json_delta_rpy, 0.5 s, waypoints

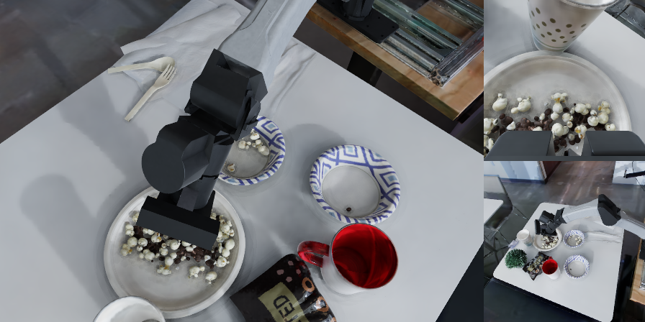R 608 130 29, 62 13 -78, 52 -81 28, 3. Camera 648 329 578, -31 -34 -88, -74 67 0

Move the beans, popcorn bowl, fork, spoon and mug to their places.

{"arm": {"position": {"x": -1.8, "y": 0.5, "z": -0.9}, "rotation": {"roll": 0.1, "pitch": 0.1, "yaw": 0.3}, "grip": 0.01}}
